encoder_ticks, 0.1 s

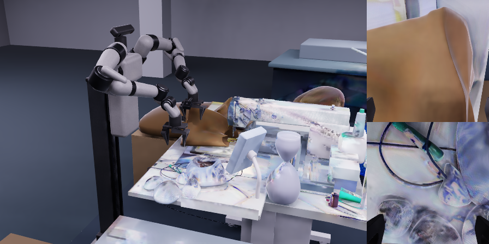R joints -54 68 -73 -135 -11 52 -62, 338 -181 161, 2 -1 -100, 100 7 2, 74. L joints -53 73 -73 -142 -7 57 -59, 305 171 169, 0 -1 -100, -100 3 0, 89. Camera 894 -1665 843, -31 89 -34, 94 33 0
1434,2825,1222,515,1921,2642,1346,74,1441,2880,1212,429,1966,2701,1382,89

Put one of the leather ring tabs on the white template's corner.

1432,2763,1239,600,1880,2539,1296,62,1441,2880,1212,429,1966,2701,1382,89
